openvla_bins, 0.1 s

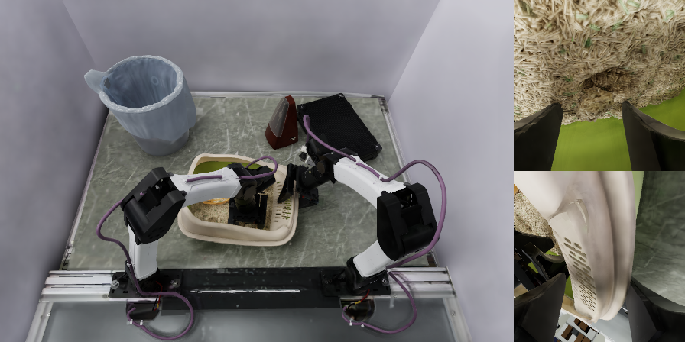R 100 96 949, -55 40 73, 83 35 43, 60. L -27 181 962, 8 54 84, 99 4 -12, 64. Camera 946, 2 -52 -86

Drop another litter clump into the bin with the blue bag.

128 128 128 128 128 128 60 128 128 128 128 129 129 72
